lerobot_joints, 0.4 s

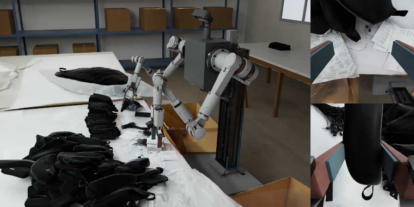R joints 111 -54 -89 -118 56 101 -49, 419 -342 143, 44 31 -84, 88 -34 34, 46. L joints -120 -88 102 -115 -13 142 -19, 472 397 177, 2 -1 -100, -1 -100 1, 78. Camera 946 1676 884, -32 -88 -34, -94 34 0
{"right_j1.pos": 111.2, "right_j2.pos": -53.5, "right_j3.pos": -88.7, "right_j4.pos": -118.2, "right_j5.pos": 55.9, "right_j6.pos": 101.1, "right_j7.pos": -48.6, "right_grip.pos": 58, "left_j1.pos": -120.1, "left_j2.pos": -87.9, "left_j3.pos": 101.7, "left_j4.pos": -115.2, "left_j5.pos": -13.4, "left_j6.pos": 142.2, "left_j7.pos": -19.4, "left_grip.pos": 100}

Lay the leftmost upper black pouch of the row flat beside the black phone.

{"right_j1.pos": 101.4, "right_j2.pos": -50.3, "right_j3.pos": -86.9, "right_j4.pos": -119.8, "right_j5.pos": 55.9, "right_j6.pos": 89.7, "right_j7.pos": -57.5, "right_grip.pos": 41, "left_j1.pos": -120.1, "left_j2.pos": -87.9, "left_j3.pos": 101.7, "left_j4.pos": -115.2, "left_j5.pos": -13.4, "left_j6.pos": 142.2, "left_j7.pos": -19.4, "left_grip.pos": 100}
